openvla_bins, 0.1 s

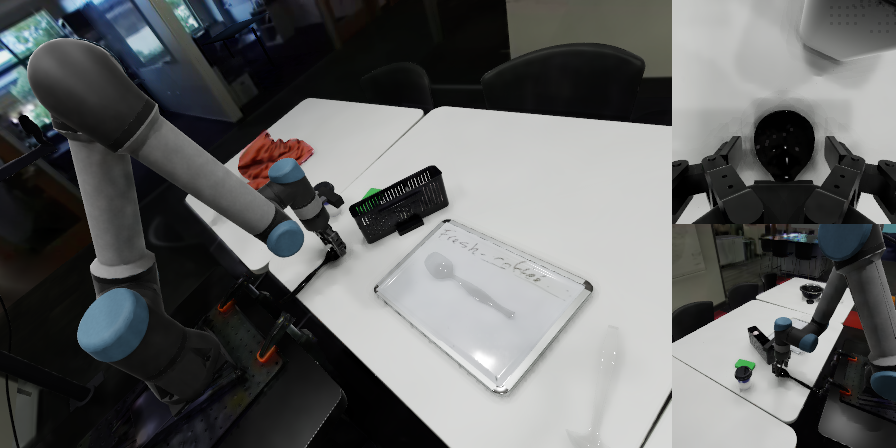R -6 66 968, 40 67 62, 56 36 -75, 74. Camera 677, -40 -67 -62

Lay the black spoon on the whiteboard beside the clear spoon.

128 129 129 128 128 128 223
